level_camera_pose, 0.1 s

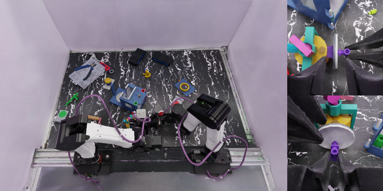R -4 899 344, -99 11 -4, -4 1 100, 12. L -34 860 320, -4 49 87, 100 1 4, 31. Camera 962, -1 87 50, 100 1 0
R499725336401511496496501600012 L492715330496549587600501504031

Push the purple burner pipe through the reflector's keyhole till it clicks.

R499725336401511496497501600000 L491715330496549587600501504033
